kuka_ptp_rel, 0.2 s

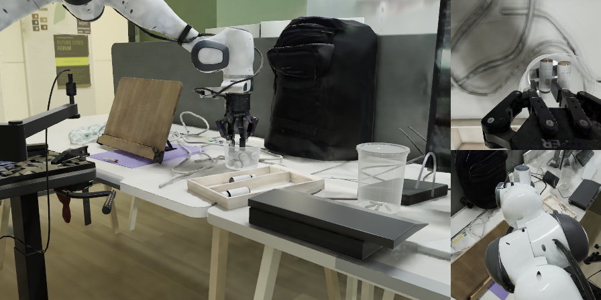R joints -32 62 -16 -68 19 126 53, 554 -508 62, -1 2 -100, 97 -25 -1, 34. Camera -435 -1421 337, 70 68 -21, 70 -72 0

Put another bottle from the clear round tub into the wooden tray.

PTP_REL {A1 -0.25, A2 1.23, A3 0.15, A4 1.48, A5 -0.05, A6 -0.46, A7 0.28}
GRIP(34.2)
